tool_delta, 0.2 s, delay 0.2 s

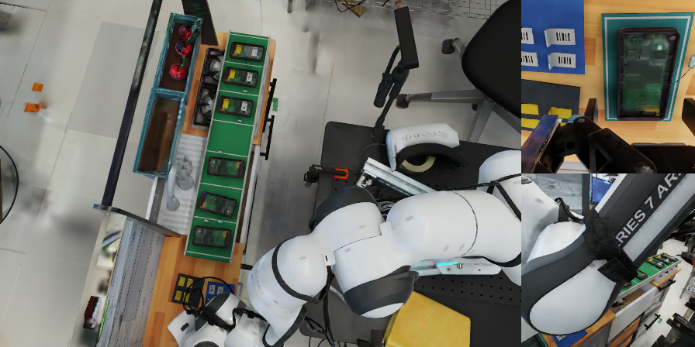R -180 1239 -149, -20 98 2, -6 1 -100, 81. Camera 1291, 0 97 25, 100 0 0

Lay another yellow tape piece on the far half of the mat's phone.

R474409502502503514442
